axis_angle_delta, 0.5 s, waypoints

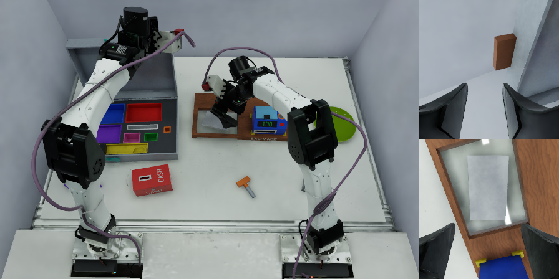R 436 -53 84, 14 48 -86, 96 -29 0, 85. L 552 241 346, 90 6 -44, -44 -3 -90, 45. Camera -166 6 976, 49 0 -87, 1 -100 0

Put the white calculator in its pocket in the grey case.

right position: 0.1 0.7 -2.9; rotation: -0.79 0.03 0.61 0.5; gripper: 8.6
left position: 0.0 0.0 0.0; gripper: 4.4
